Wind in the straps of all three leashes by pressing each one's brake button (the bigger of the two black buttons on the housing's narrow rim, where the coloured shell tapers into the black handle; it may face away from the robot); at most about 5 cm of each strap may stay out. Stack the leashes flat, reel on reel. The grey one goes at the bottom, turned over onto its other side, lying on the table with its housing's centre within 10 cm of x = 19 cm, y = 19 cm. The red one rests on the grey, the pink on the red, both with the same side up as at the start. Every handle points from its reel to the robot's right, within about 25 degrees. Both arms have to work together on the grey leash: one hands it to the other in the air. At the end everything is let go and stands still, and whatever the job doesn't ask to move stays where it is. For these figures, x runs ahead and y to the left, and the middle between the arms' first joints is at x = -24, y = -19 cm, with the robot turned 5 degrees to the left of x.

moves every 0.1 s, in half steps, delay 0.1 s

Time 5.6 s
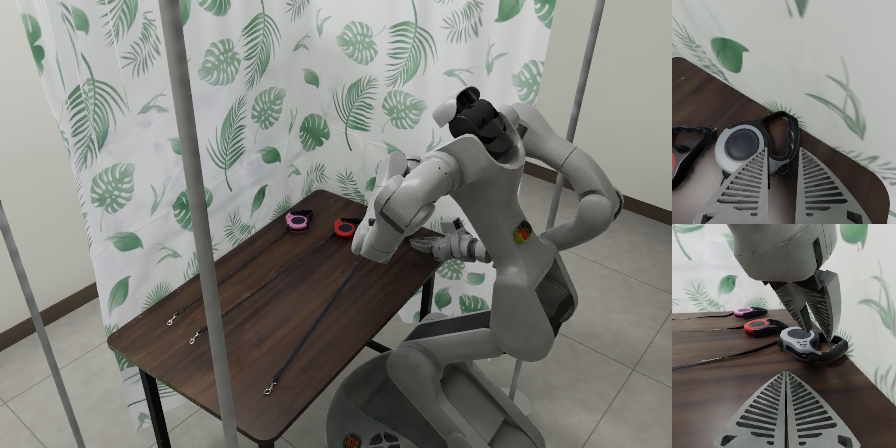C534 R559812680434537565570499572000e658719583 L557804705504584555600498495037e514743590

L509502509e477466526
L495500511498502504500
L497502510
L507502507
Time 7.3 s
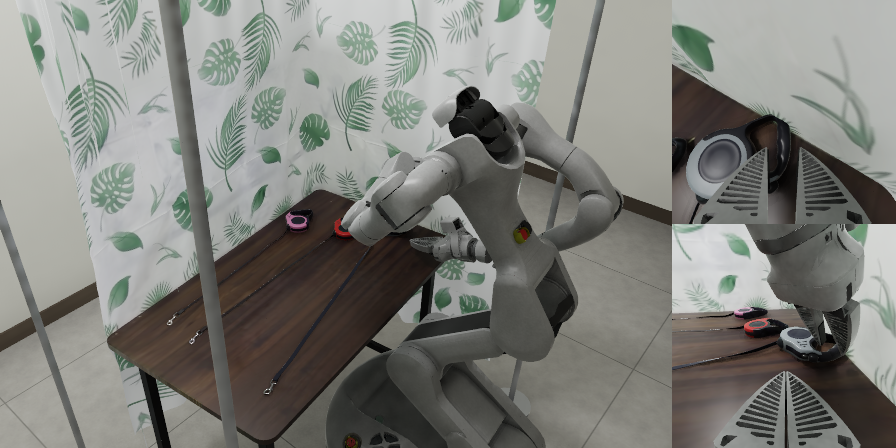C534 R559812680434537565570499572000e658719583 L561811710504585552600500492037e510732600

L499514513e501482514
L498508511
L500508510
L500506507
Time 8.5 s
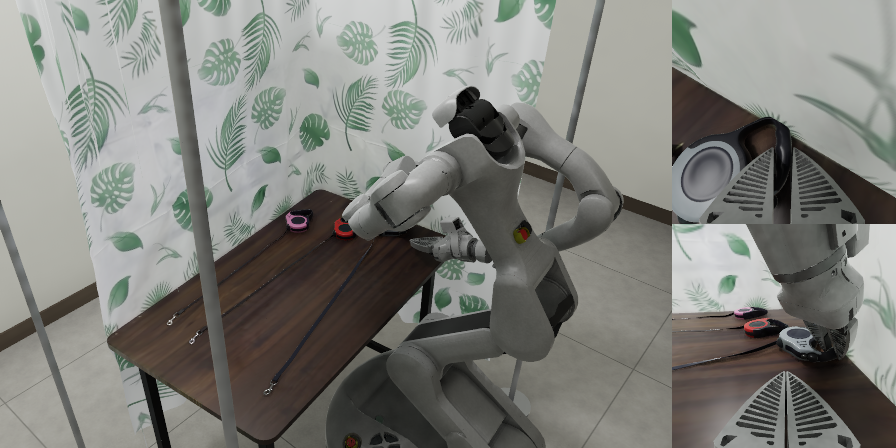C534 R559812680434537565570499572000e658719583 L561817714504585553600501492021e511728603

L501498502500500500479
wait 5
L490500480
L482500459
L482504444
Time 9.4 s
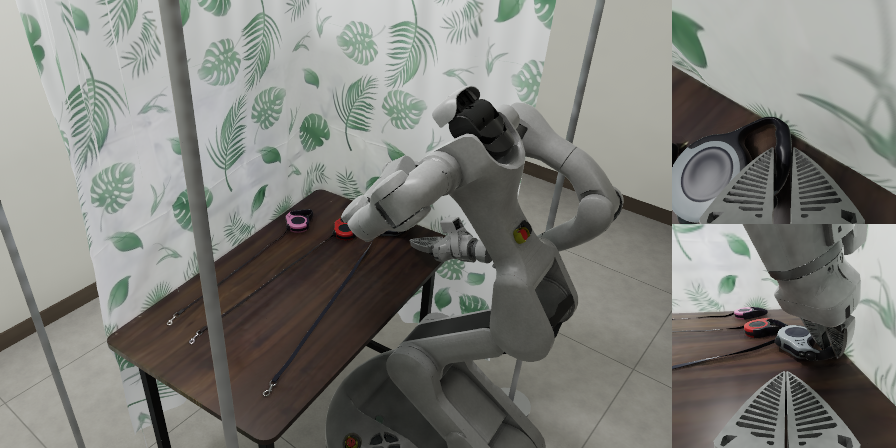C534 R559812680434537565570499572000e658719583 L560816713503585553600501492021e510729602

L482504444
L489504464
R494506509 L498504484500500500514
R489512518 L504502495500500500514
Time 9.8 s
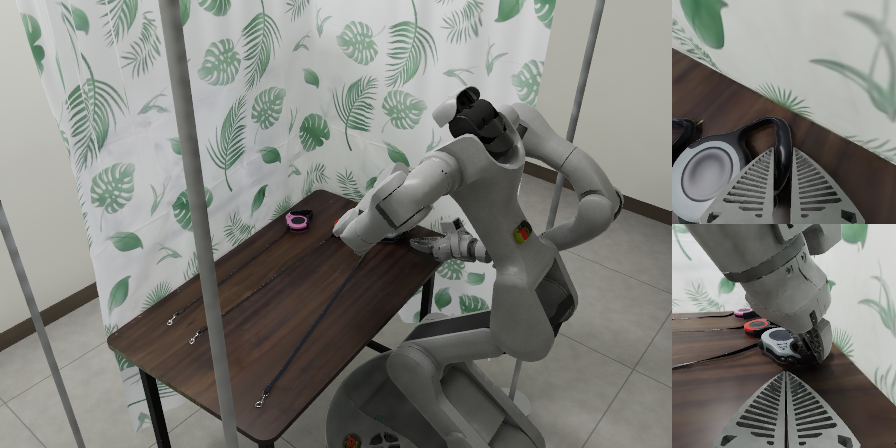C534 R559812680434537565570499572000e657720583 L556817705503585553600501492021e505734595

R489518523 L504500509499496498513
R491516521 L506500518499492498500
R493514517 L505500521500490500500
R495508511 L508500511
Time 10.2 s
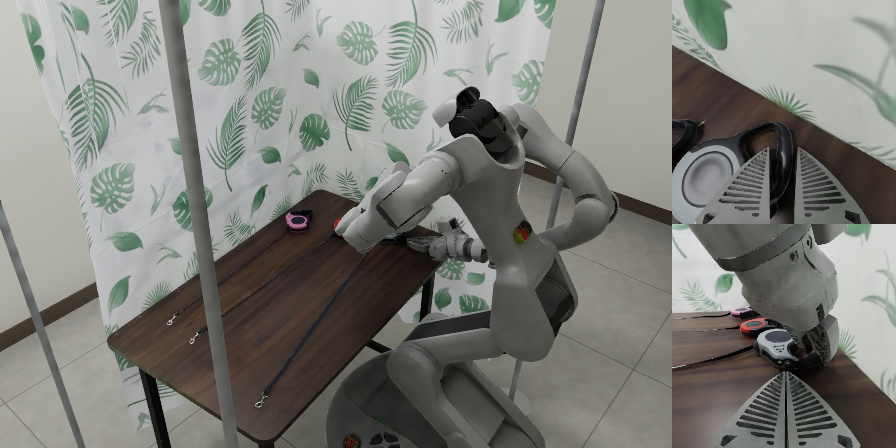C534 R557814684434537565570499571000e656723584 L556817707501585552600502496032e507734596

R497508507 L505500511500496497500
R499508508 L503500510500496497500
R499510508 L501500512500494500500
R499510508 L504500512e521506505
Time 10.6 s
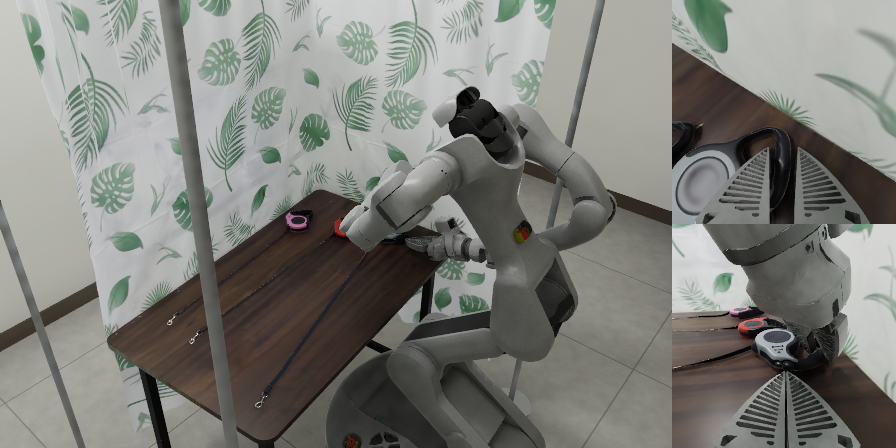C534 R556815686434536565570499571000e656725585 L557817709500585553600501499032e509734598

R499510508 L505500511500494500500
R497508510 L511504505
R497508507 L506502505
R501506504 L501500504502498499467
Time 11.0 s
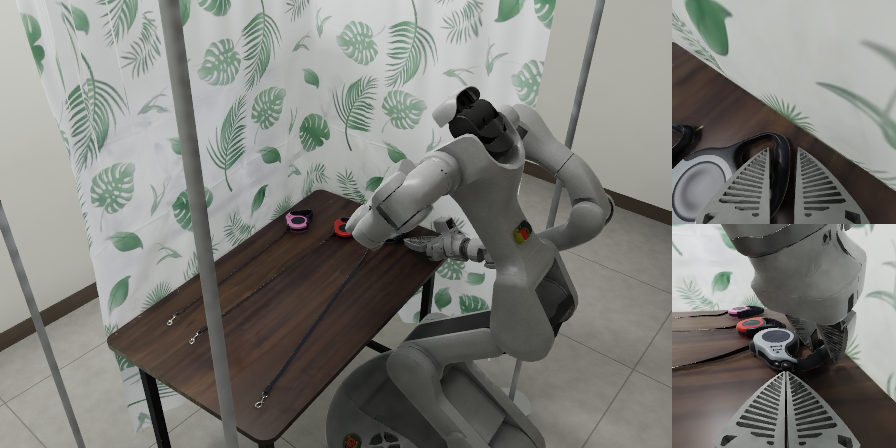C534 R555816687434536565570499571000e655727586 L557817711498585552600502502032e512734599

R503504500 L500500503502498499467
R503504500 L501500502500498500478
R503504500 L503500500500500500478
R503504500 L503500500500500500478
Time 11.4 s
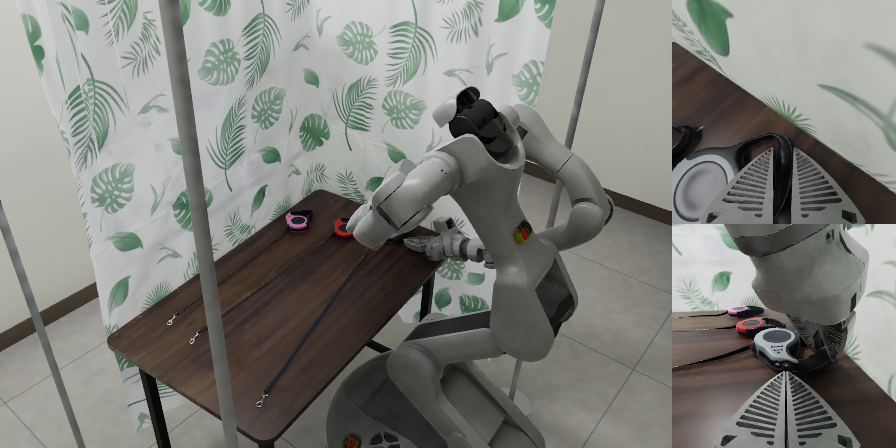C534 R555816687434536565570499572000e655727586 L557817711497585553600502503022e513734599

hold
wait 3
R498500504
R495498506
R491496509
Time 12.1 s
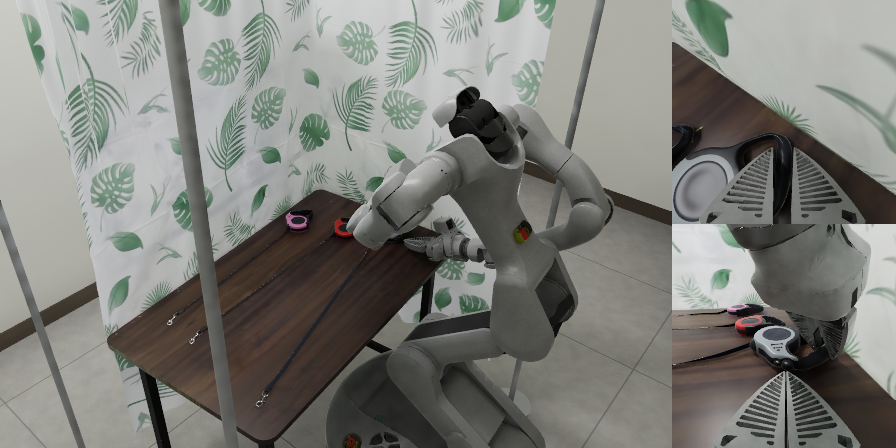C534 R555817687434537565570499572000e655727586 L557817711497585553600501503022e513734599

R491494509
R491494509
R490496510
R490496510
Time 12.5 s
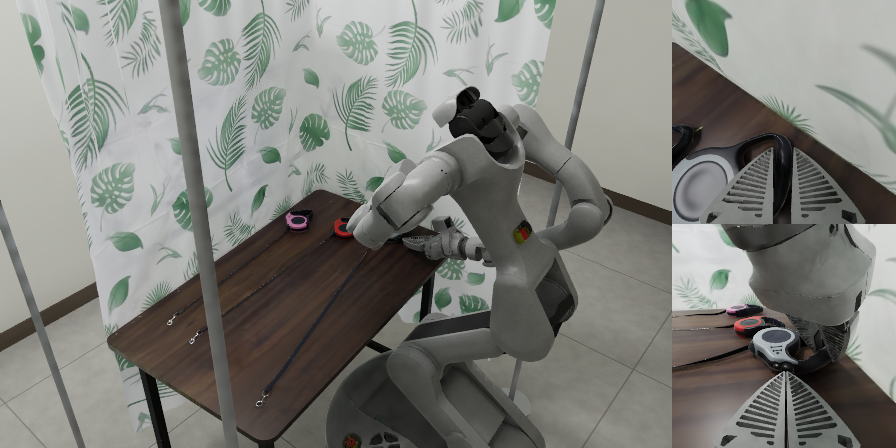C534 R554817689434537565570499572000e655728587 L557817711497585553600502503022e513734599

R491496509
R493496507
R493496510
R493496510
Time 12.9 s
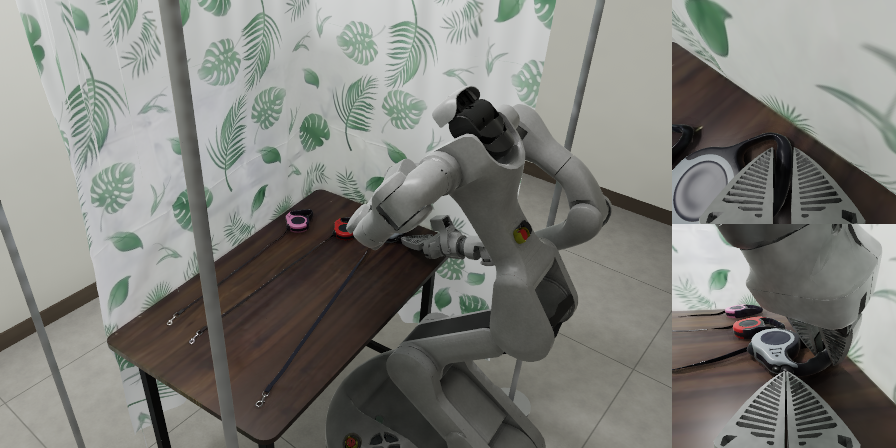C534 R553817690434537565570499572000e654729587 L557817711497585553600502503022e513734599

R493496510
R491496511
R491496509
R500500500
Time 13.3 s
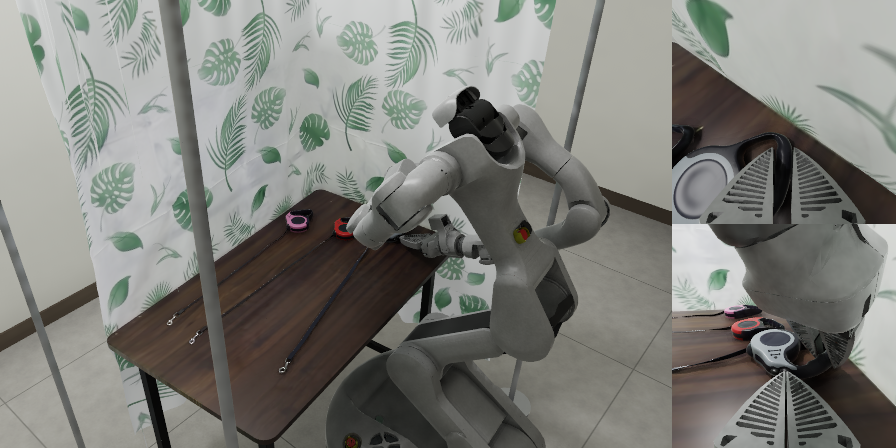C534 R552817691434537565570499572000e654730588 L557817711497585553600502503022e513734599

R500500500
hold
hold
hold
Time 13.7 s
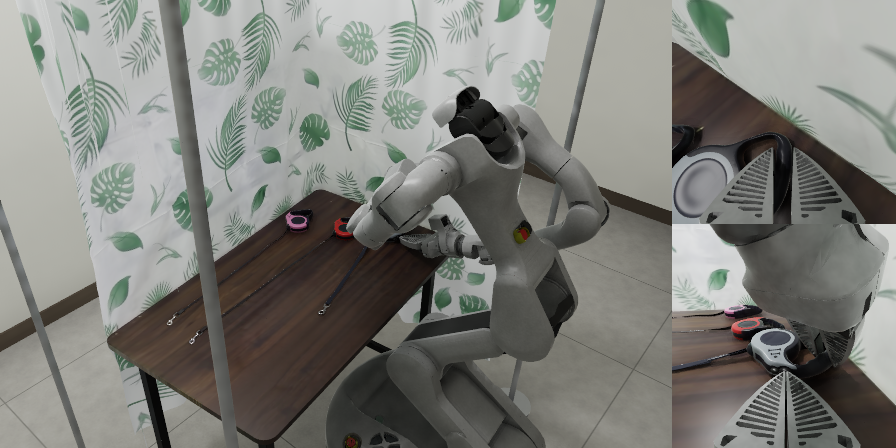C534 R552817691434537565570499572000e654730588 L557817711497585553600502503022e513734599

hold
hold
hold
hold
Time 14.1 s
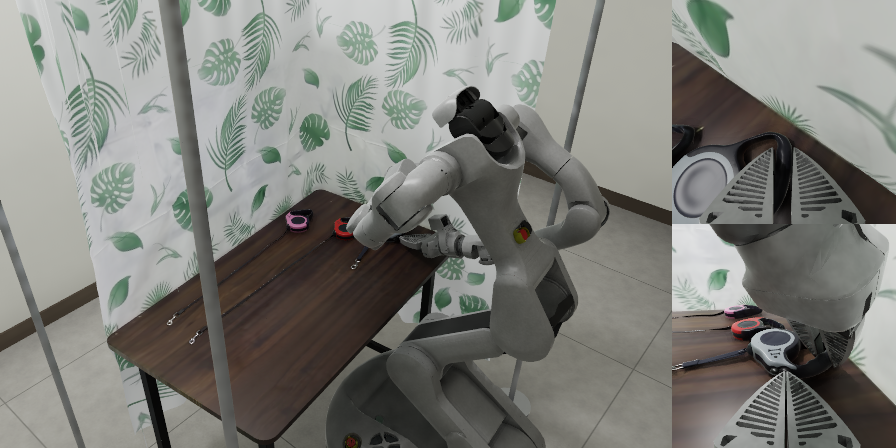C534 R552817691434537565570499572000e654730588 L557817711497585553600502503022e513734599

hold
hold
hold
hold
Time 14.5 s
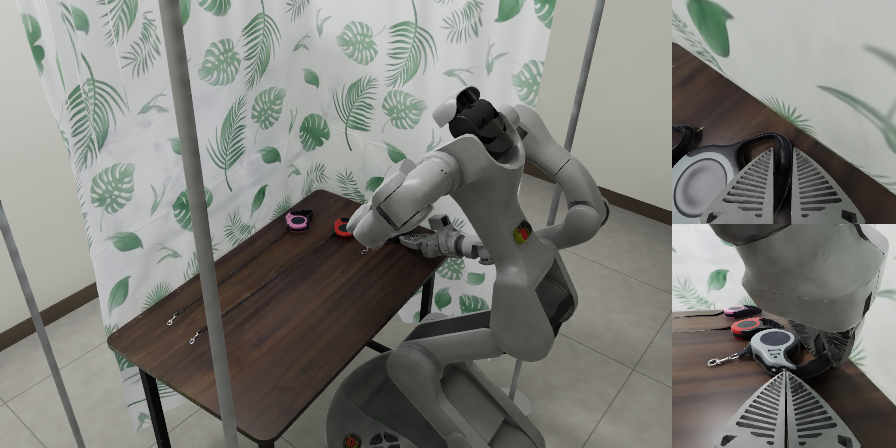C534 R552817692434537565570499572000e654730588 L557817711497585553600502503022e513734599

hold
hold
hold
hold
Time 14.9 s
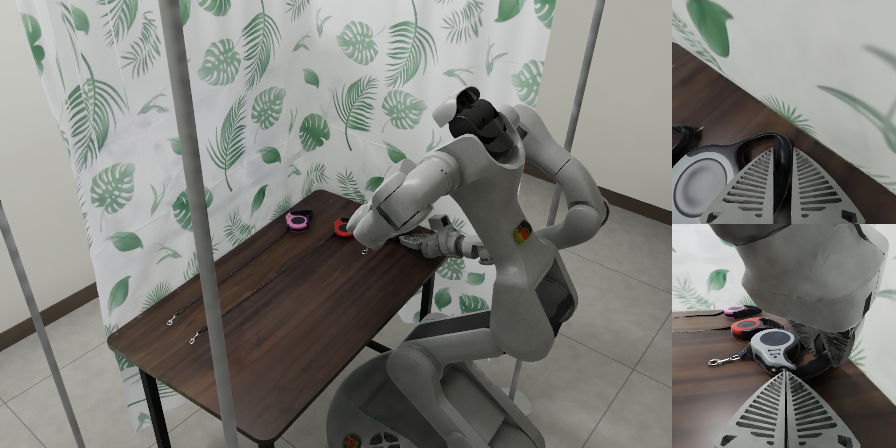C534 R552817692434537565570499572000e654730588 L557817711497585553600502503022e513734599

hold
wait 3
R504488482494500502514 L494470495505506504490
R510478466491498504506 L489442491509514509490
R518476457486500505505 L483426490511516512490
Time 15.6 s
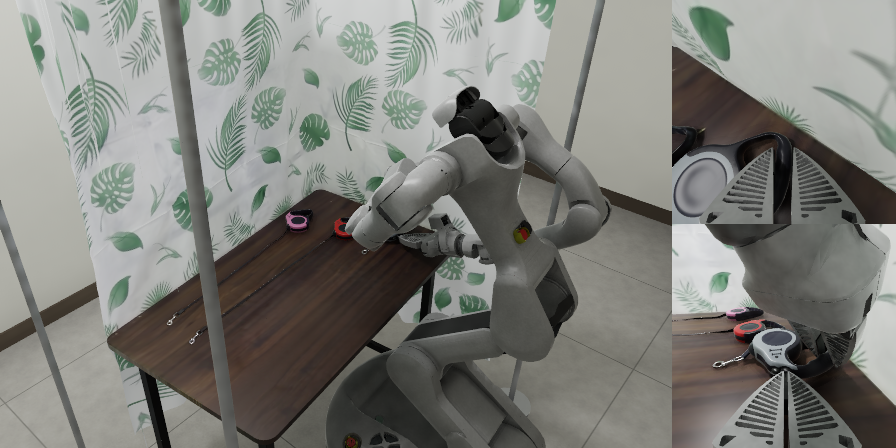C534 R552815690433537564570501572004e655729587 L557814710498584554600503500022e511735598

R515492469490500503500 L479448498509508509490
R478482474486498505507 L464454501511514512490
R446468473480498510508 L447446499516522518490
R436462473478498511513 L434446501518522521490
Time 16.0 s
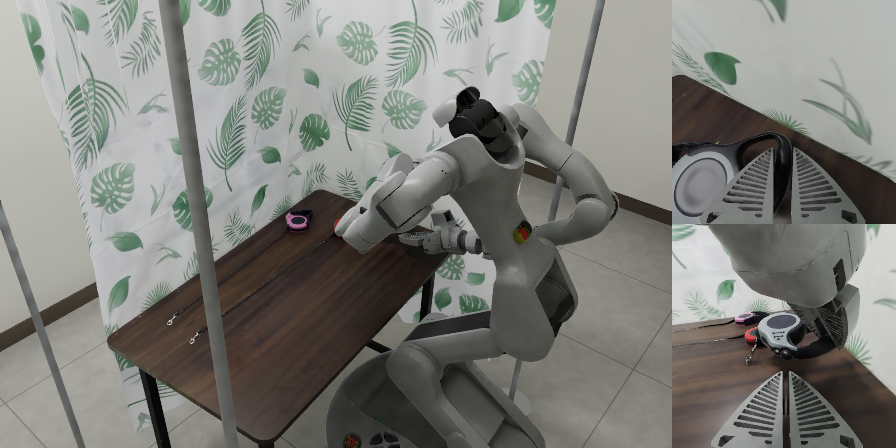C534 R549810684431539561569510572007e657723585 L555803708499580559599509488013e504734595

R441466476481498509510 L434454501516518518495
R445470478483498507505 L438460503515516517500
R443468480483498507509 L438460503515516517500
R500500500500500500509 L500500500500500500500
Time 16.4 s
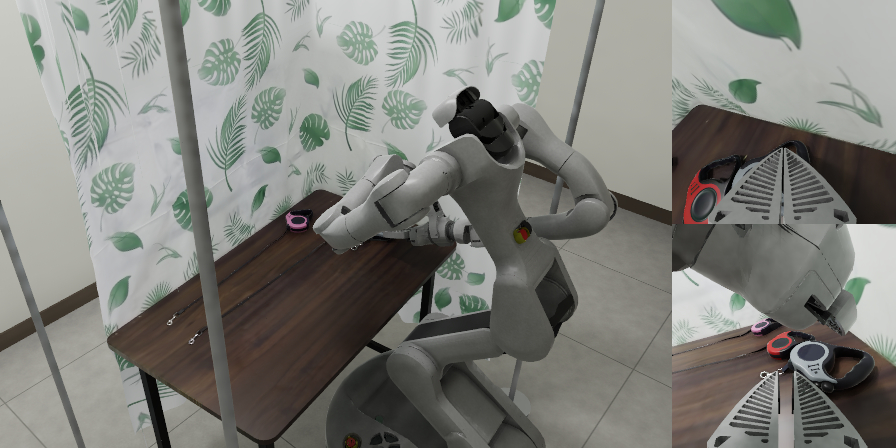C534 R537802680428542555567523570019e656723584 L545796707500574567594522475000e493729590

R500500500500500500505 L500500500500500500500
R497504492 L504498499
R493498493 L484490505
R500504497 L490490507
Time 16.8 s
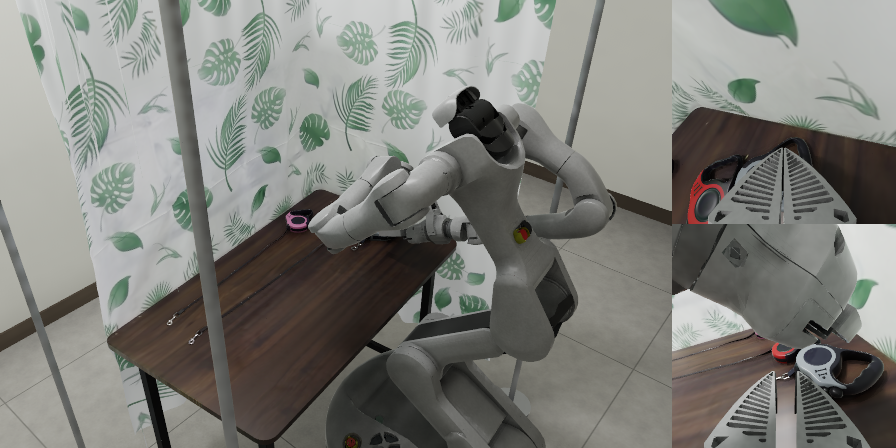C534 R536801680427541555567524570025e655723583 L546796706502575566594522473000e490727589

R500504497 L493490507
R500504497 L491492509
R500504497 L491492509
L495494506
L497496502
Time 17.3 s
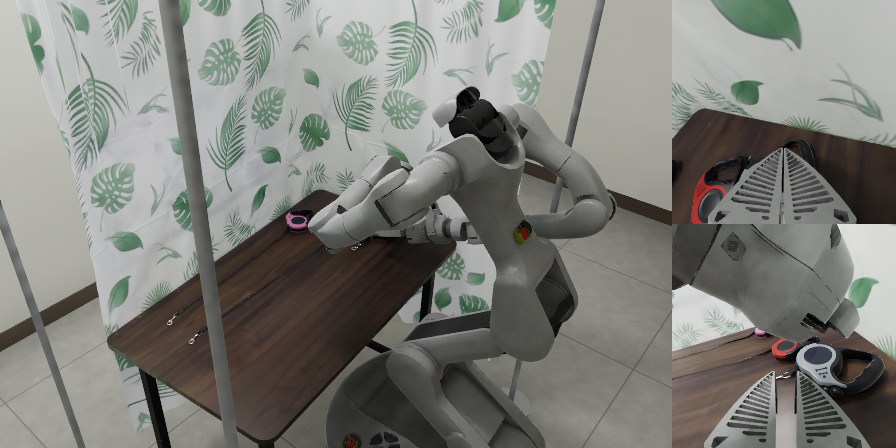C534 R536801680427542554567525570025e655723583 L545795707501574567594523474000e490727589

L498496501
hold
hold
hold
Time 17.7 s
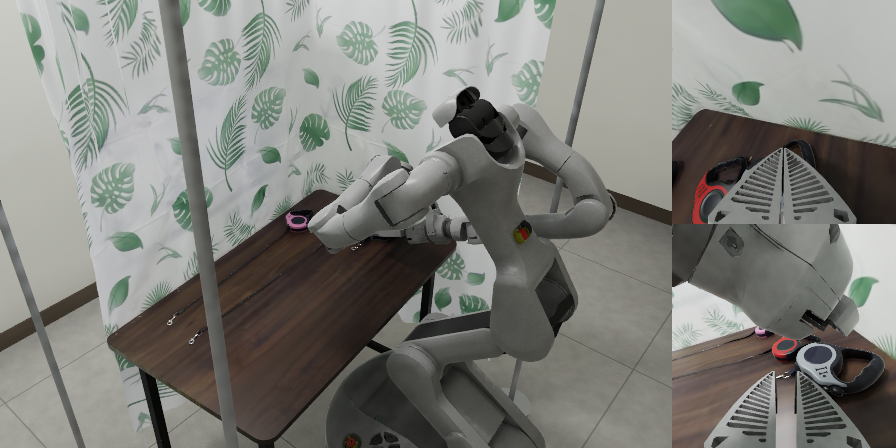C534 R536801680427542554567525570025e655723583 L545795707501574567594523474000e490727589

L508510501493492493540
L520522500487484485540
L522524496489490488530
L524524492489492491508
L520522493487488489500e517496520
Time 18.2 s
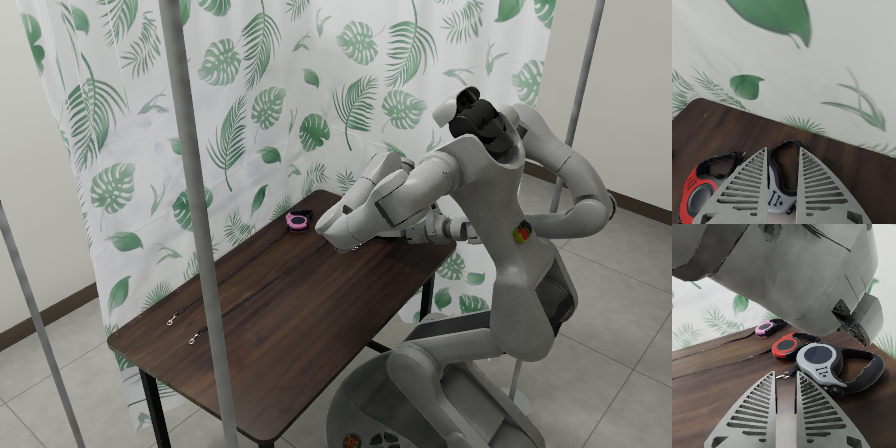C534 R536801680427542554567525570025e655723583 L546797707500578563597516480039e494729591

L522522494489488488500e514492519
L508510501494494495500
L507510500495496496500
L509510499494494495500
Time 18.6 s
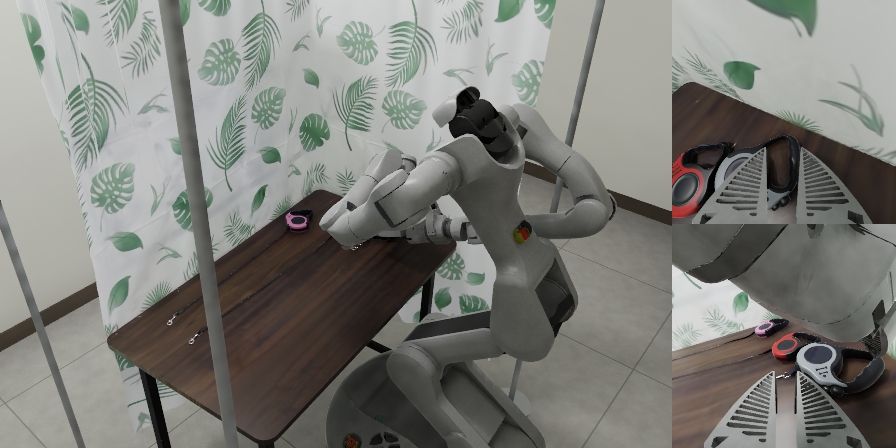C534 R536801680427542554567525570025e655723583 L549800707501581558599509486040e497729594

L512512496493492493500
L513512498494494492500e501488512
L515512497494494492500e497482512
L503508500495494496500
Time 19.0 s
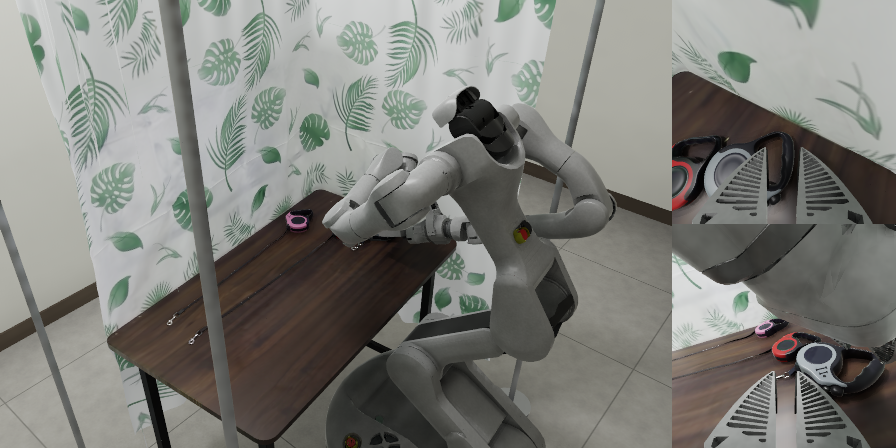C534 R536801680427542554567525570025e655723583 L551802706502583555599504490040e499728596

L503508500496496498500
L506506498
L505504496
L503504498
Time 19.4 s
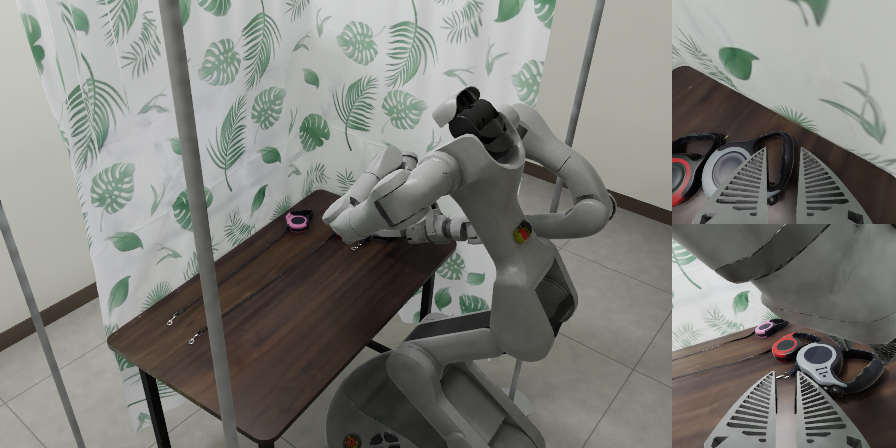C534 R536801680427542554567525570025e655723583 L551803707502584554600503492040e499726598

L503504498
L503504498
L505502496
L503502498
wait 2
R512510489 L505518504499500498500
R522518479 L509536509
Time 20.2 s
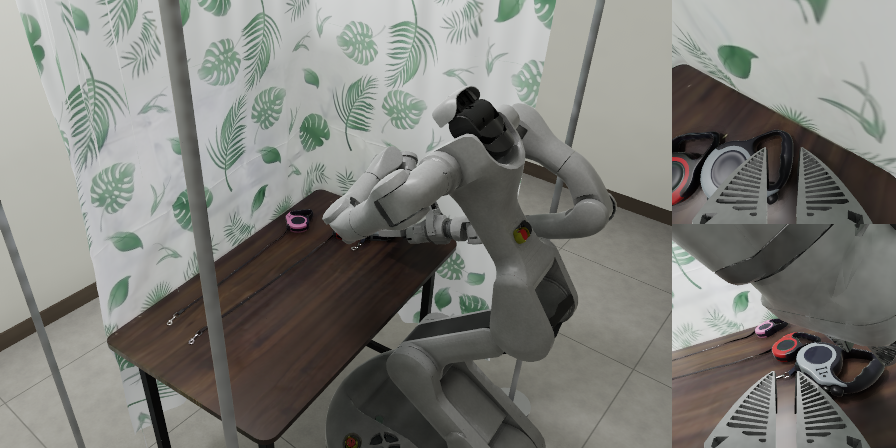C534 R536802679427542554567525570025e656723583 L552804707502585553600502492040e499726598

R528524474 L506542515499500498500
R524520475 L505536516
R517514480 L499526516
R509508489 L496518515
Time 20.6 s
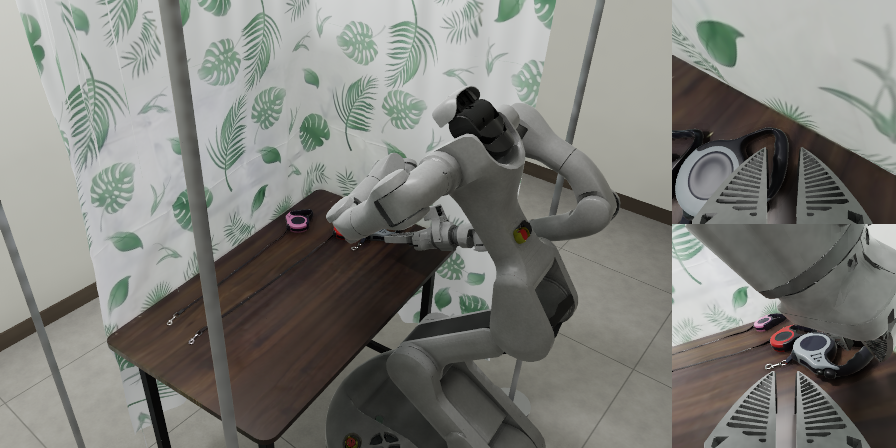C534 R541805676427542555567525570025e657720582 L554812709504585552600501492040e501727599

R503502493 L495514514
R499500496 L495510514
R498500497 L494508512
R498498497 L495506511
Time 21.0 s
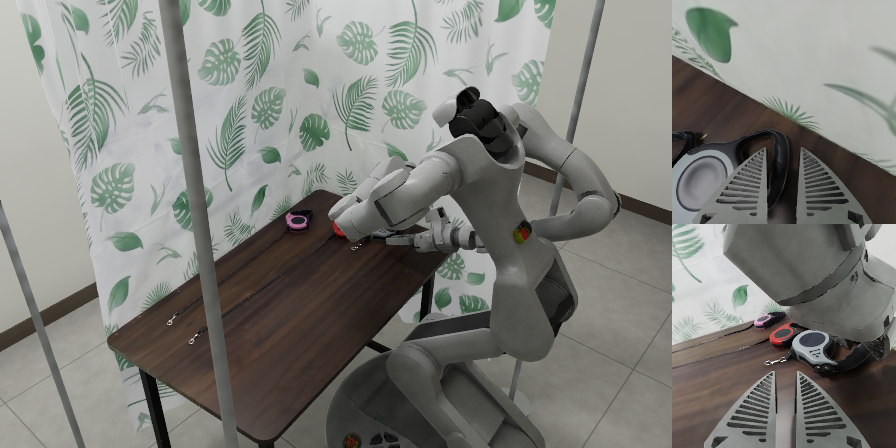C534 R542806675427542554567525570025e657720582 L554815711504585552600500492040e503726601

R498498497 L494506509
L494504509
L494506509
L496504508
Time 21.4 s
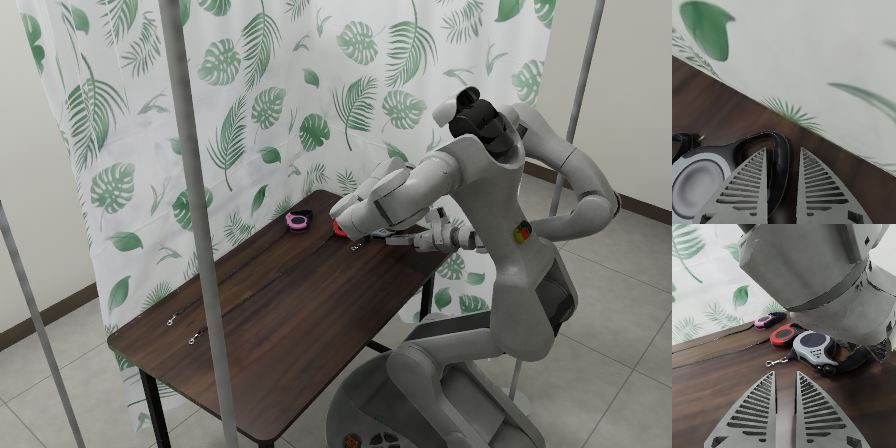C534 R541806675427542554567525570025e657720582 L554817712504585552600500492040e504725602

L495502506500500500460
L494498505500500500460
L494496505501498502478
L495498504501498502478
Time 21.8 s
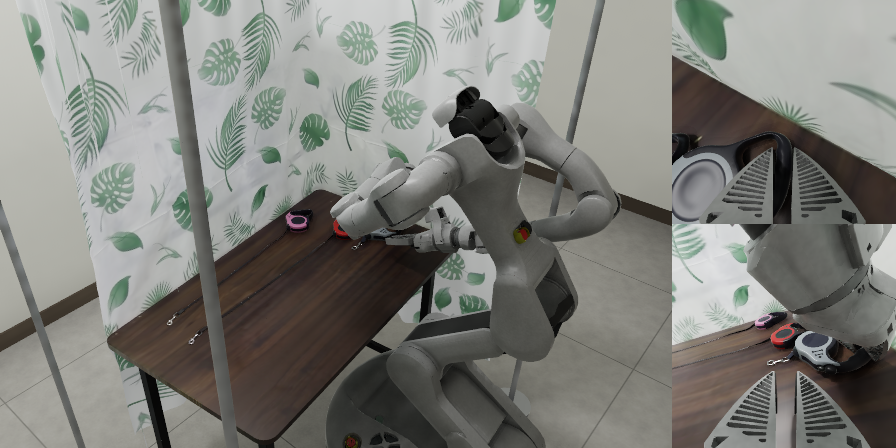C534 R541806675427542554567525570025e657720582 L554818712504585552600500492022e504725602

L498498504500500500478
hold
L496498501
L497498500
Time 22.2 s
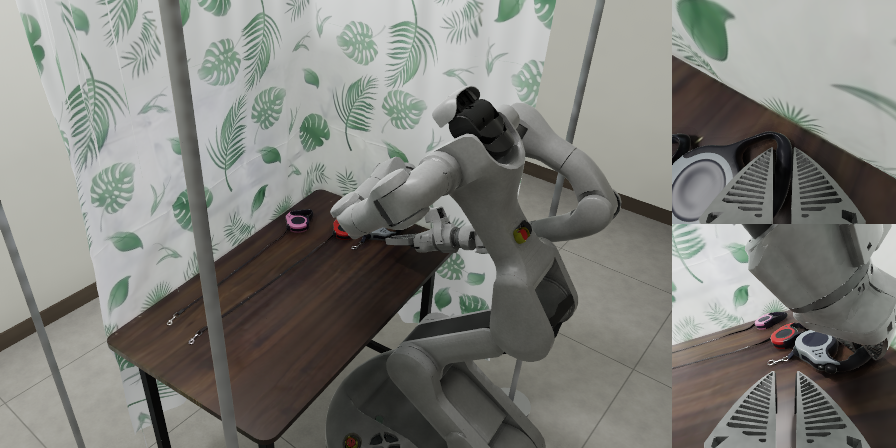C534 R541806675427542554567525570025e657720582 L554818713504585552600500492022e504725602

hold
hold
hold
hold
R499500498 L500470497504506505490
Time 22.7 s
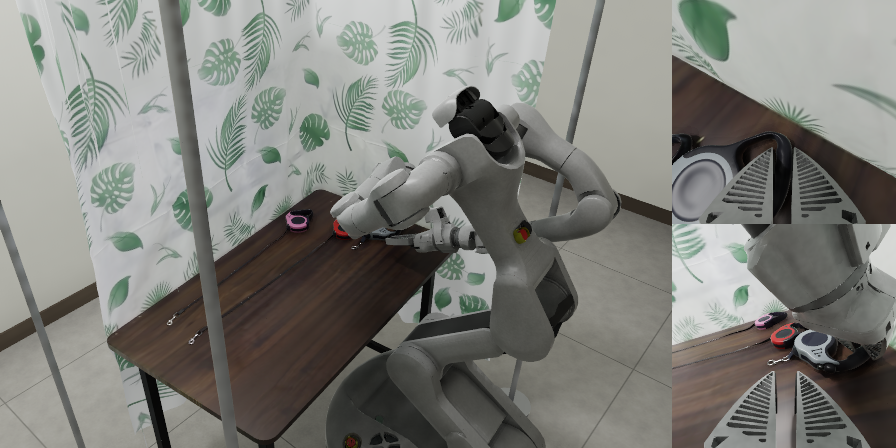C534 R541806675427542554567525570025e657720582 L553817713504585552600500492022e504725602

R497500500 L498442494507510507490
R497498500 L489430491511514509490
R496498501 L475434489511516512490
R490494500498500501500 L459442491513520515490
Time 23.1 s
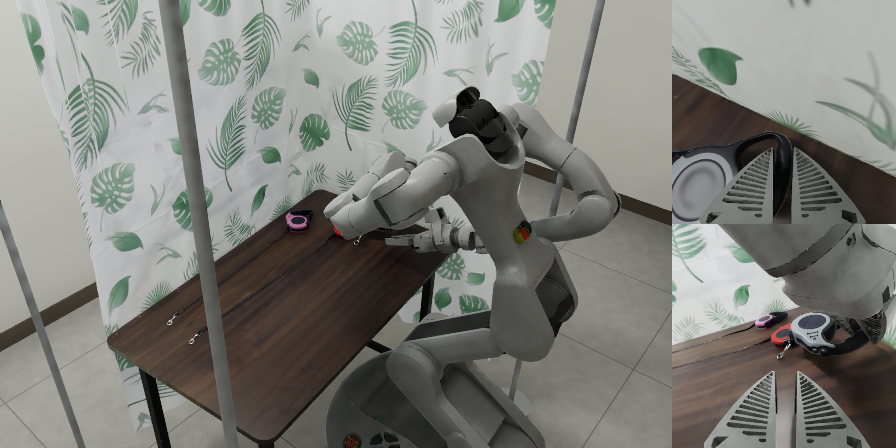C534 R541806674427542554567525570025e657719582 L552807712503582557599507485022e499723600

R484490499 L448446493517524517490
R487492499 L461472494511516512490
R471484501494500505505 L455472493509514513490
R454472499488500507505 L450464492513520515490
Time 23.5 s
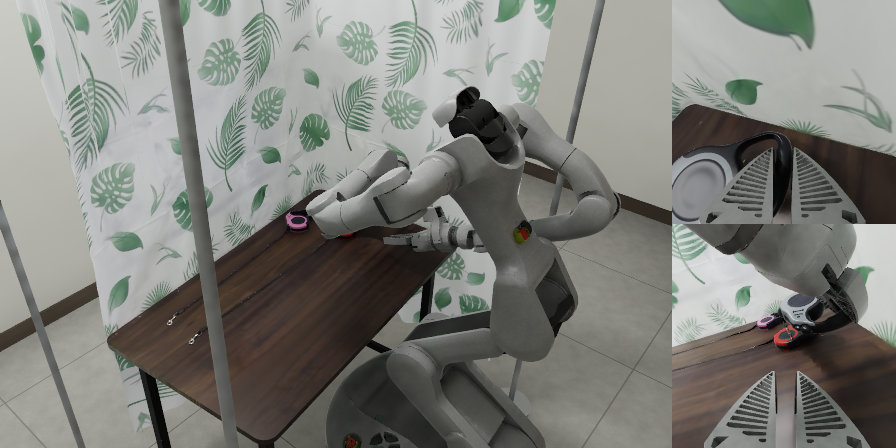C534 R539805674427542554566526570026e657720582 L545797711504577564595518473022e488718594

R458472501489500505500 L454468494511516512490
R456470500490500507506 L456472495510514510490
R442464498489500508506 L459468495511518512490
R434458498486500508500 L450464496514518512490
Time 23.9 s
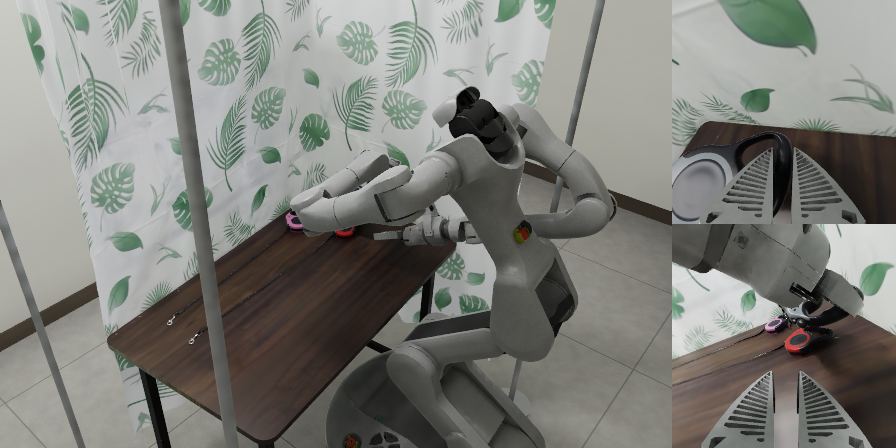C534 R530800673425543550565534568033e655722582 L537791709506572569588528463022e480712589

R433456497486500508506 L449462498514516512490
R432454495487500509506e478536511 L449462495514516512490
R433454497487500509500e476540515 L452462495514518512490
R444458494485494513500 L446458494515520514490
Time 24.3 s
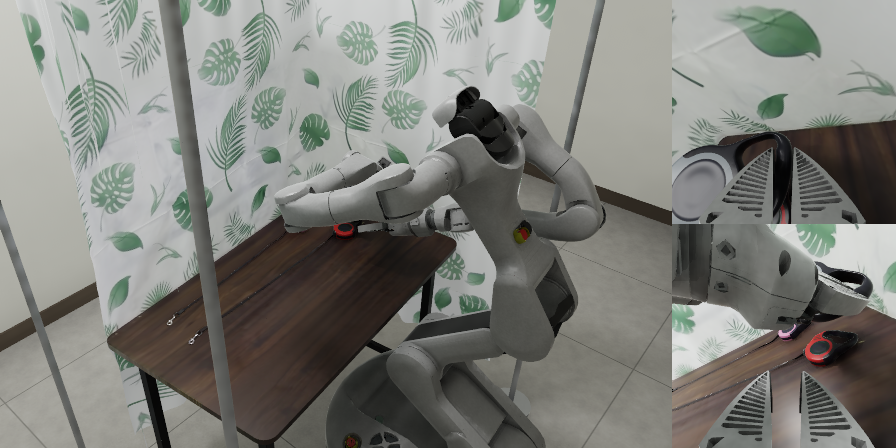C534 R518792672423545546563543564039e650727583 L529784708509566575580540455022e472703581

R451460491481488519500 L439452495517522517490
R469474495488490514500 L452462495512516513490
R474476494487490517500 L452462495511516512490
R474476492484486522500 L448456493515522514490e479474444
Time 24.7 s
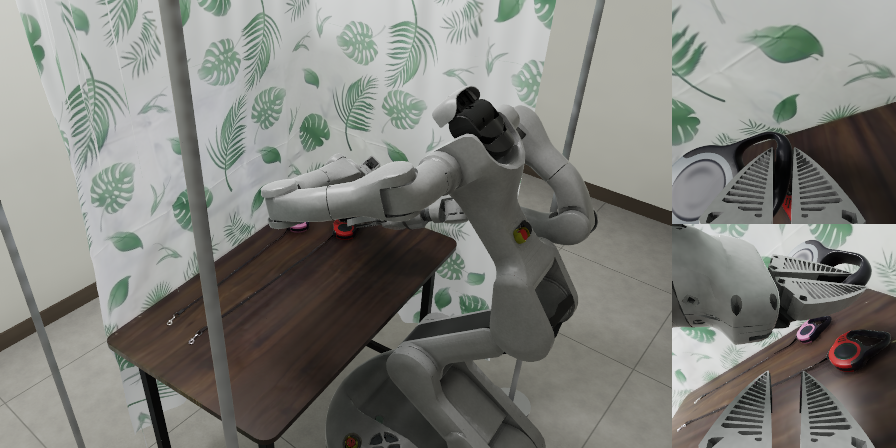C534 R510786670416541536554556563039e647733586 L519777707514560579569552449022e466694572

R480484492488488514500e502528530 L452464495513514511490e485484452
R480484490486488515500e502528533 L454468491511514509490
R476480488484484519500 L453460492515522514490
R480484490489488515500 L450466496511516512490
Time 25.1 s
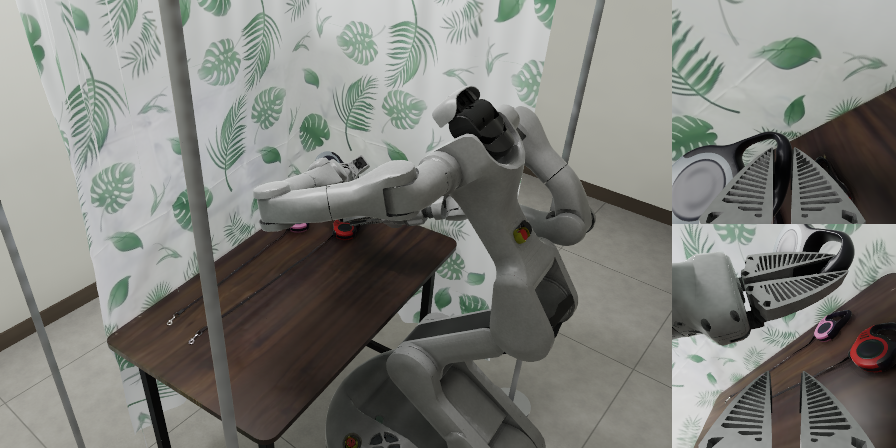C534 R507782668409533525541569560039e647738591 L511769706520553582556562446022e463690563

R479482488487488517500 L450468492511516512490
R477478485481484521500 L446462487516522515490
R481484491486488515500 L453472490511514512490
R479480491487488517500 L455476483511516512490
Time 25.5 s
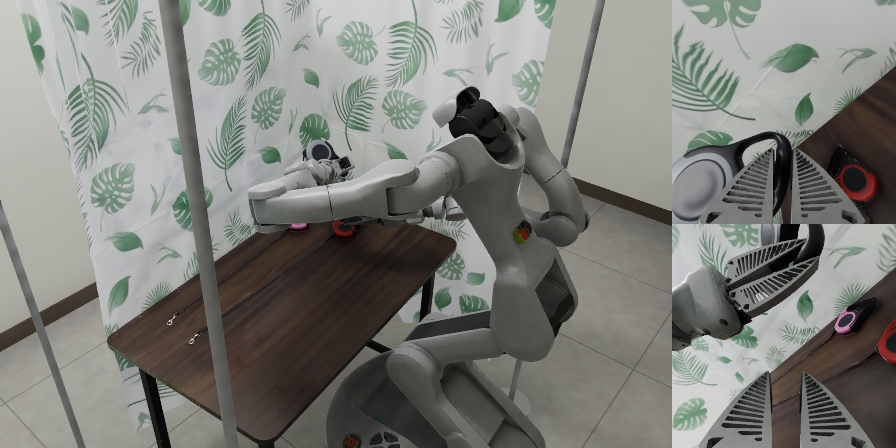C534 R503779666404524513527579555039e644744597 L502762704526548584543572446022e462686556

R474474484482484523500 L452470475516524515490e498502467
R471474484480480524500 L441468464519526519490e499506461
R472472486480480524500 L446474453517524517490
R473472487482482523500 L453484443516524515490
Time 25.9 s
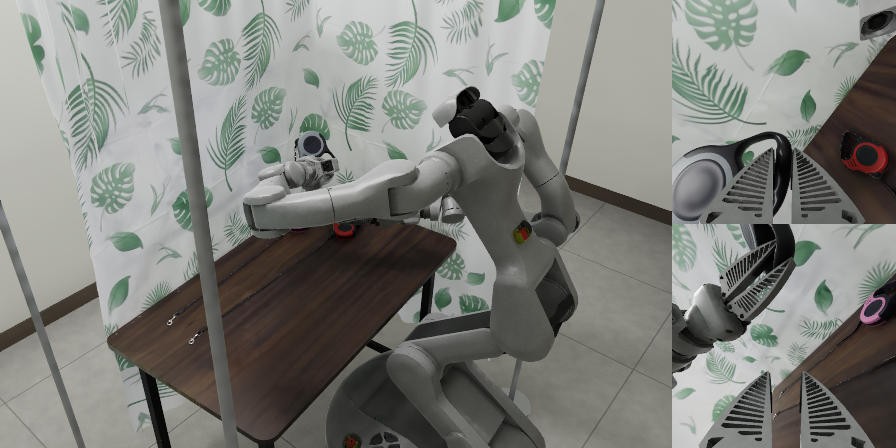C534 R499775662400510500509588547039e641750604 L494755699535541584524583449022e462686550

R476474490484484522500 L457484437515522514490
R481478494487488517500 L468488449511516509490
R484480495487490517500 L473492446511514509490
R481478491486488518500 L476496436513518511490
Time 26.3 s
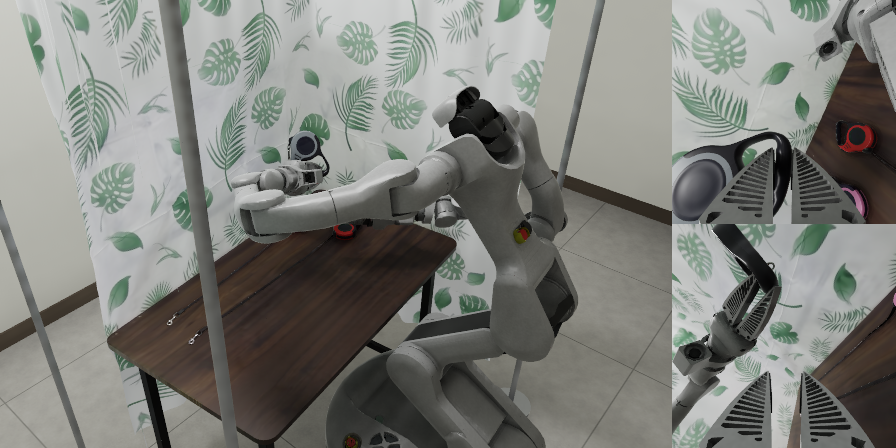C534 R495771660401496490493593537039e636756612 L487752688544537582508589455022e462686545

R479478488485486516500 L476498433513516511490
R480476490486486518500 L478500432511516509490e504516475
R480476490486486518500 L480500428510518510490e504518478
R481478491486488518500 L482510424510516510490
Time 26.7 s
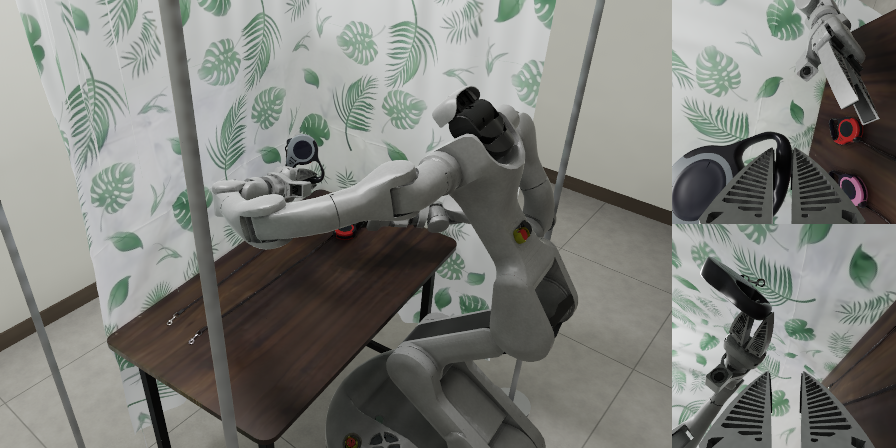C534 R491768658403484483479594526039e630759618 L483750675551534579494593464022e462687541

R481476491486488518500 L485508425511516509490
R480476492484486519500 L485504425511518509490
R481476494486486518500 L484502427511518509490
R473472493486488518500 L484502427510516507490
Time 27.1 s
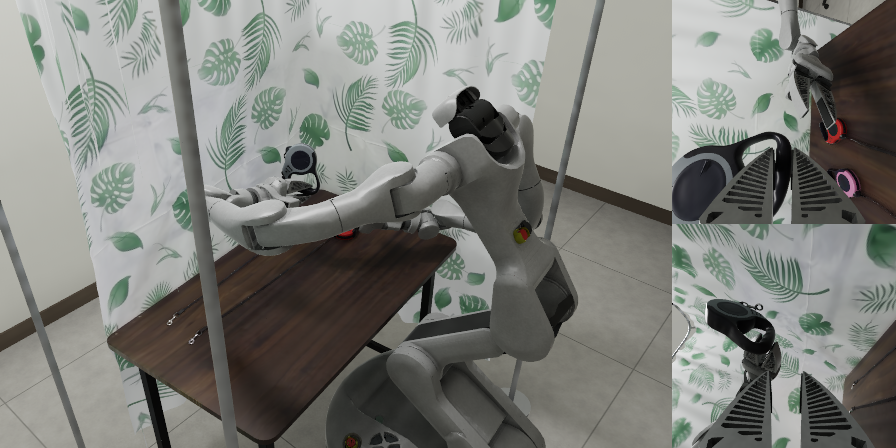C534 R488765656407470477467593514039e623762625 L479751660558532575481595474022e463689538

R467466492486488518500 L487502431510516507490
R467466492487488517500 L489502437509514506490
R475472496491492511500 L493498456507510503490e499482496
R473474497493494510500 L498500480e497478502
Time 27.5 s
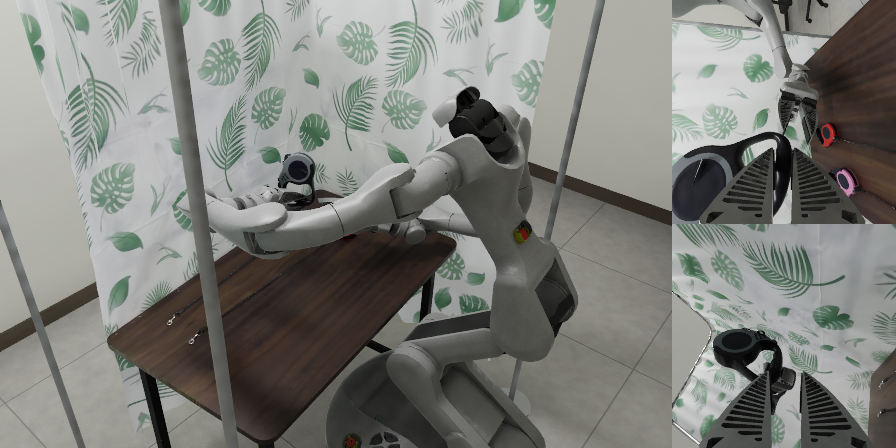C534 R483760654413459473457590504039e615764630 L477752646564531570472595483022e463689536

R474474494491494511500 L493488500
R475476496493494510500 L496488505
R478480496496494508500 L501494502
R480482497496496505500 L501496502
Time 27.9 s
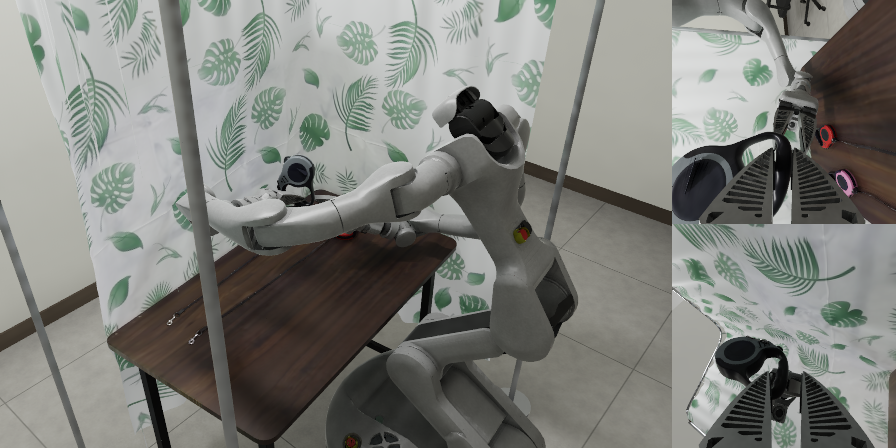C534 R478757653417453472451587497039e608764633 L476752645565531570471594484022e463687536

R483484497496496505500 Le499484506
R488488497496496505500 Le497482507
R489488498496496505500 L494488505
R490488497
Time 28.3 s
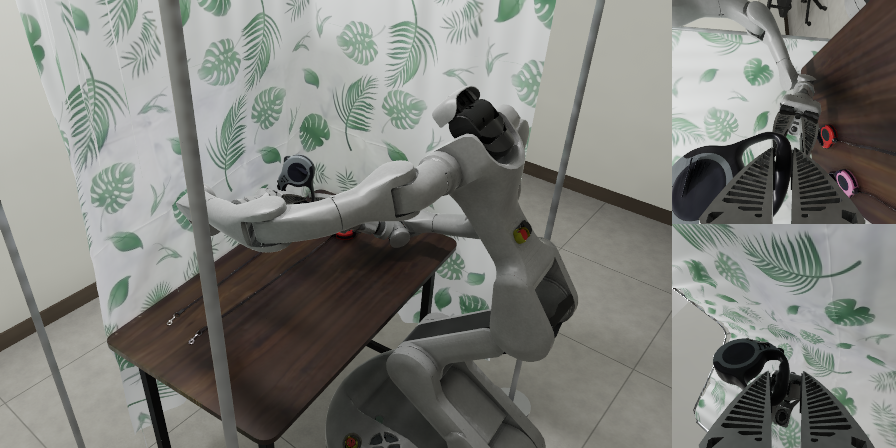C534 R476755652418450471449586494039e604764634 L476751645565531570471595485022e463685537

R490488497498498504500 L502506496
R490488497 L502504496
R494490499e497500512
R497494500e501500512
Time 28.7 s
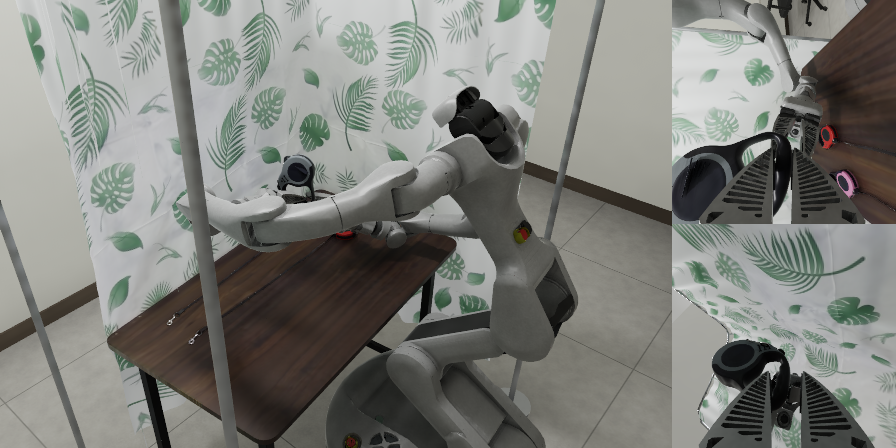C534 R474754652420448471448585492039e602764635 L476752645565531570472595484022e463685537

R498496504
R498494504
R498492504
R500494503
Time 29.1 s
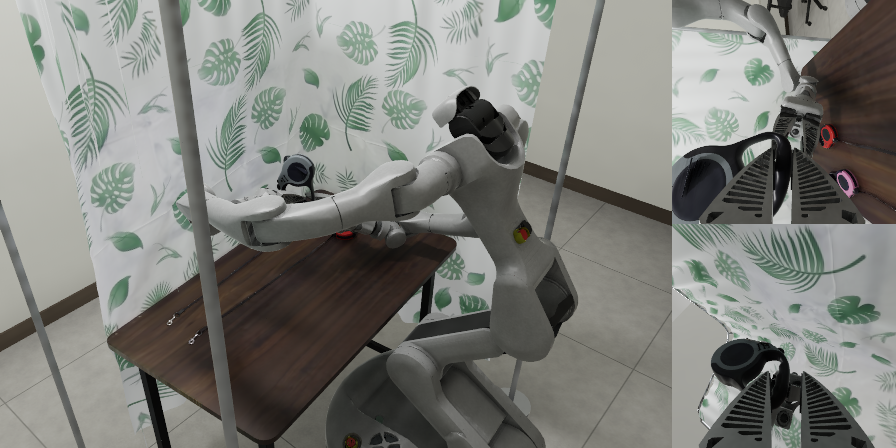C534 R474754652420448471448585492039e603764636 L476751645565531570472595485022e463685537

hold
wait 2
R480488497499498498500
R463476493496498495500
R456468487
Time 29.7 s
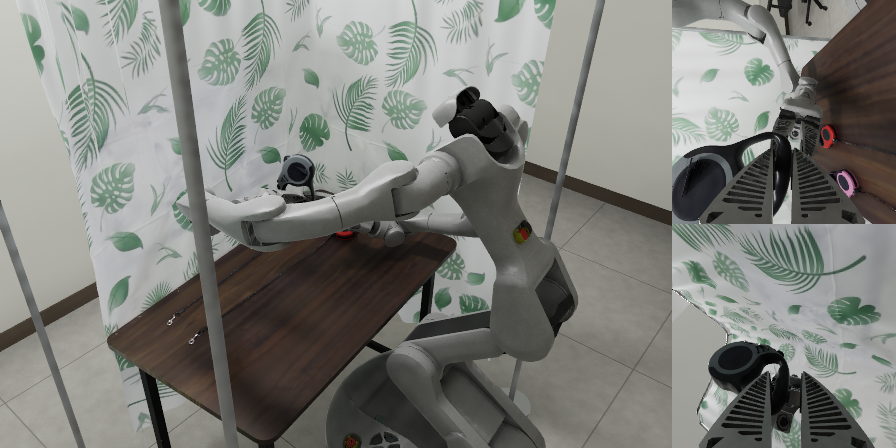C534 R471753652419449471449586492039e601764636 L476751645565531570472595485022e463685537

R461468487
R470474490
R480480490
R490490493500500500461
